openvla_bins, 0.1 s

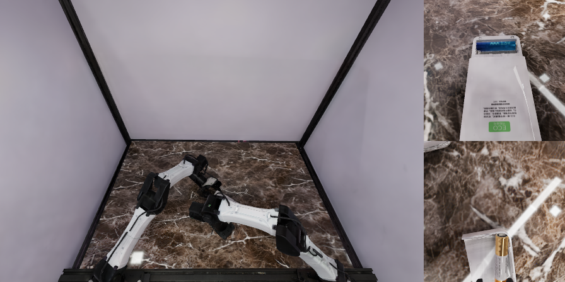R 56 391 791, 24 63 74, 67 44 -60, 15. L 24 280 923, 72 69 6, -54 61 -59, 54. Camera 874, 3 -69 -72

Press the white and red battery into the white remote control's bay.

129 132 130 127 130 126 40 128 128 128 128 128 128 118
